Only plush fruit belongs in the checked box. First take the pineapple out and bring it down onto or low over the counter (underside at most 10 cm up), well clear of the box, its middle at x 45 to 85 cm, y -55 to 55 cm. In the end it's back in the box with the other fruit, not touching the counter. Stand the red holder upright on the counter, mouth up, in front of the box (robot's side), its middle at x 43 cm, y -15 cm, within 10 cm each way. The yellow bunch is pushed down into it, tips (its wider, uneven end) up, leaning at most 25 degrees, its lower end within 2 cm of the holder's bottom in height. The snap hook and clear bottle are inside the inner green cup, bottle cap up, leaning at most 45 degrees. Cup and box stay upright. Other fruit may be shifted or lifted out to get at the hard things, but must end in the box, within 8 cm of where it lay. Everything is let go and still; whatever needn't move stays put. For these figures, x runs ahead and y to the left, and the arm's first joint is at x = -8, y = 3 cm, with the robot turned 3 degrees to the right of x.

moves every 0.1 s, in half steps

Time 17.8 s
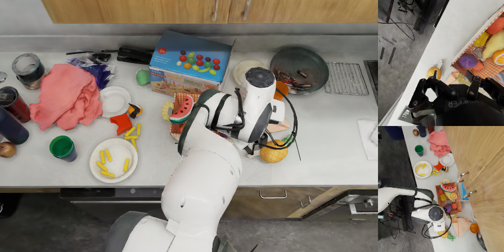C562 R548732362507600502443503582089e493626259

R429500529497492508500
R428508537497492510500
R421514548497492512500
R439516544499494510500
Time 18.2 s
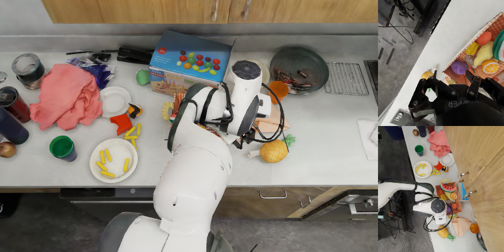C562 R537732365504600500439503579089e492627260

R438524554499494510500
R436530558497494510500
R429532563497494512500
R440528556499494510500
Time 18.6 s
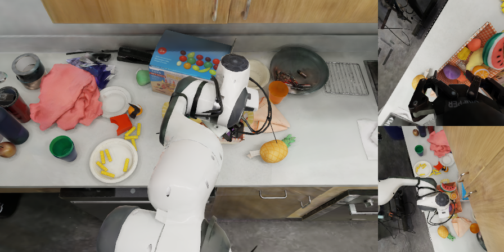C562 R528734370501600498436502577089e490630264

R446528553499496508500
R453524547499496508500
R457522544499498508500
R462520540499498508500
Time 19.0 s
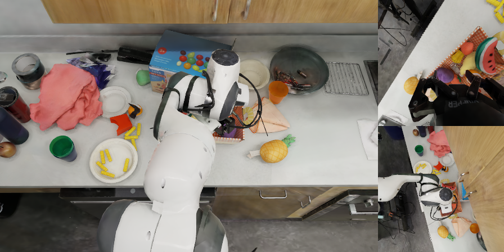C562 R522736375499600496434502575089e489633268

R466518537501498508500
R470518533501498508500
R473516529501500508500
R475516528501500508500
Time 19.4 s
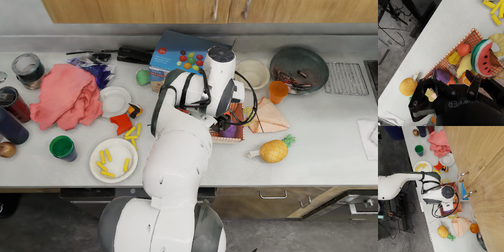C562 R519737377498600495433502574089e489635270

R475516528501500508500
R475516528501498506500
R477514524501500506500
R482514520501500506500
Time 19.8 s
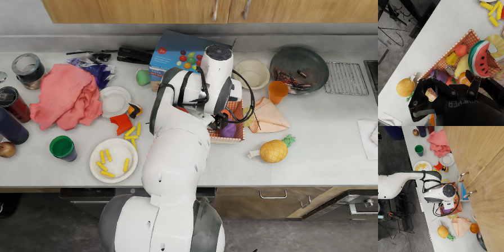C562 R517738379497600495433502574089e488636271

R486512519501500506500
R488510517501502506500
R490510515501502506500
R490510515501502506500
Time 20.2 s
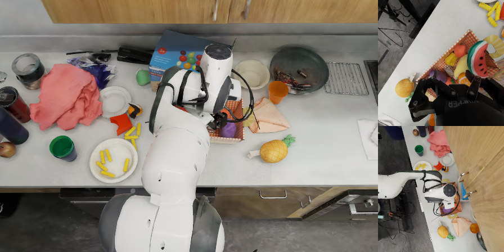C562 R516738380496600495433501574089e488637272

R493510513
R497508510
R499504506
hold
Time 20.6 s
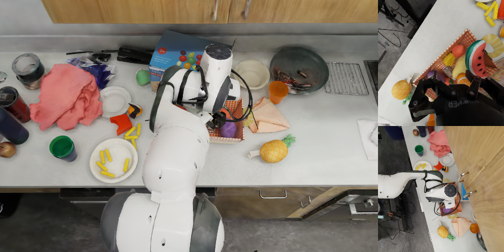C562 R515740381495600495433500575089e488638273

hold
hold
hold
hold
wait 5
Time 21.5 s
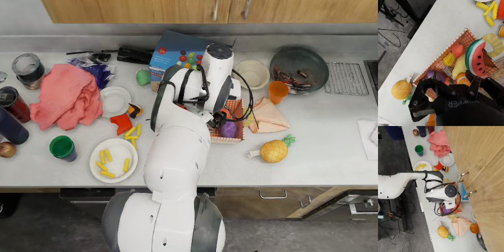C562 R515740381494600495433500575089e489639274

R504522496493498511471
R511544495486498523471
R516564500481498530473
R525578511481498532483
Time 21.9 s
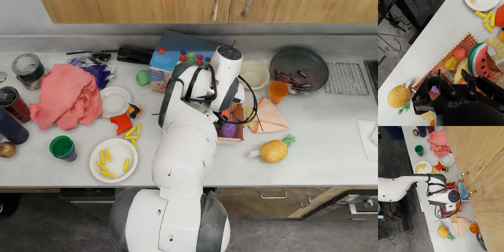C562 R515744378483598488433498574063e492642276

R517584514486498523492
R506582517490498515500
R496560518493498507500
R486546515
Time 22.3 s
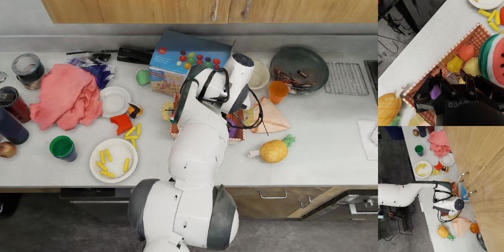C562 R516754378475595482433496574059e497651282

R486534515
R491528511
R491526513
R492524515
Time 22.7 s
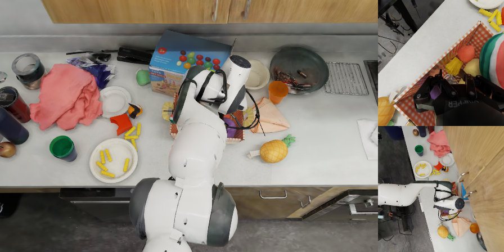C562 R514758379474595481432496573059e497653284

R492522517
R494524515
R495528514
R495530512
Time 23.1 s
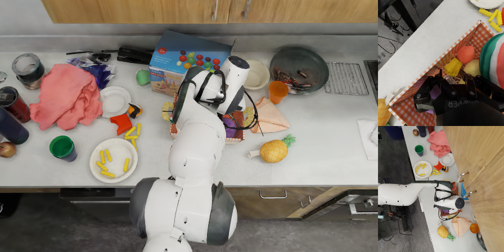C562 R513759379473594480432496573059e497654284

R497528514503502494500
R499524514503502494500
R499520514505502494500
R499518514505502494500
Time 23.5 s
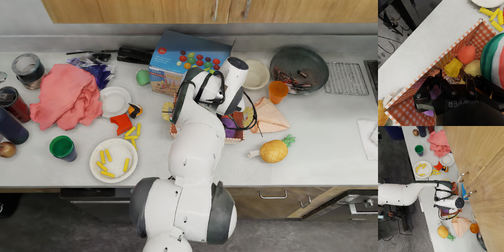C562 R513760379473594480432496573059e497655285

R501516512503502494500
R501516512502502496500
R501516508
R501514508
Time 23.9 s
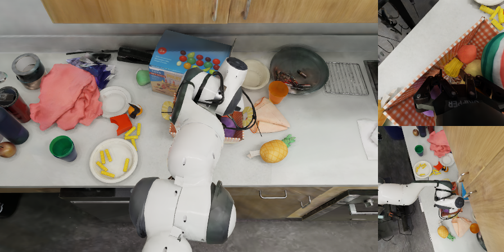C562 R513761380474595482432495573059e497655285

R502510504
R502506502
R502506502
R502506502
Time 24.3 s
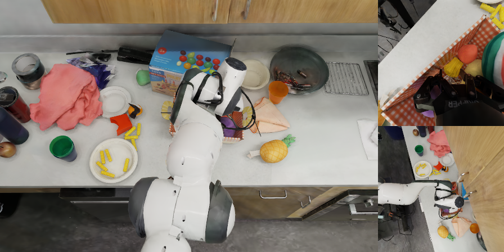C562 R513762380474595482432496573059e496656285

R502504500
R502504500
R502504500
hold
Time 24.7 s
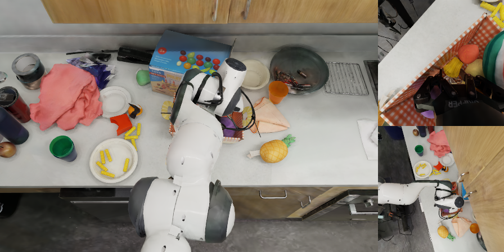C562 R513762380474595482432496573059e496656285

hold
hold
R500498500500500500460
R500498500500500500460
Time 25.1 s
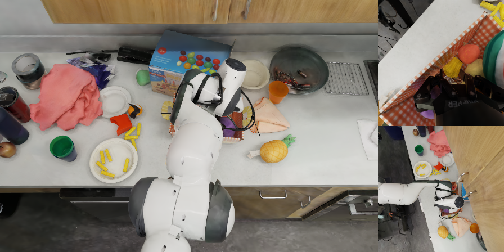C562 R513763381474595482432496574054e496656285

R500498498500500500460
R503498494498500500460
R503498494498500500460
R503498494498500500460
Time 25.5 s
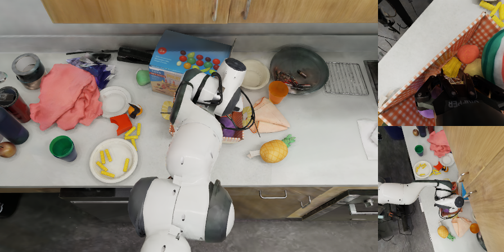C562 R513762381474595482433496574051e496656285

R503498494
R503498494
R503498494
R503498494
R503498494
R503498494
R502498496
R502498496
R500498496
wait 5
R500480502
R502460502
